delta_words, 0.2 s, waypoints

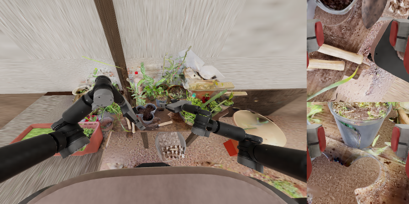R 122 598 554, -30 62 73, 93 1 38, 106. L -110 606 349, 23 97 12, 48 -1 -88, 106. Base. Camera 702, 0 73 68, 100 0 0

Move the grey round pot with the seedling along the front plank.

R left 2 down 8 away 5 tipaway 0 open 1 L right 0 close 1 B500500500
